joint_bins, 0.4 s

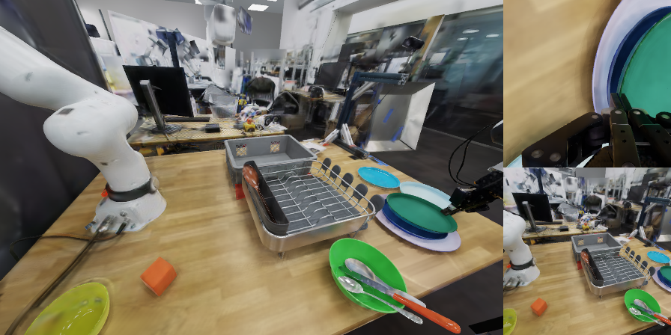R joints -38 36 3 -124 44 142 -53, 438 -220 53, 15 45 -88, 36 81 47, 2. Camera 272 552 469, 80 -25 -55, -28 -96 2

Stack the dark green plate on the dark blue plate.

128 130 131 126 132 133 126 0
